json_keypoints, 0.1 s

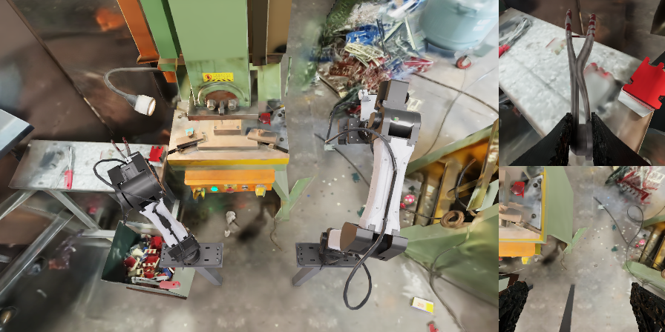R 276 -279 321, 52 -2 -86, -1 -100 2, 94. L 322 477 3, 62 55 -56, 58 -80 -15, 20. Camera -191 16 984, 48 2 -88, 0 -100 -2
{"right": {"points": [213.8, -276.1, 423.3, 276.0, -222.1, 319.1, 275.2, -336.0, 321.9]}, "left": {"points": [248.3, 410.8, 70.6, 334.0, 461.0, 0.4, 310.9, 492.9, 6.4]}}

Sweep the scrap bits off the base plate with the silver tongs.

{"right": {"points": [213.6, -276.0, 423.5, 276.0, -221.9, 319.4, 275.1, -335.9, 322.0]}, "left": {"points": [242.7, 431.2, 43.7, 327.0, 489.1, -19.8, 314.5, 504.7, -19.1]}}
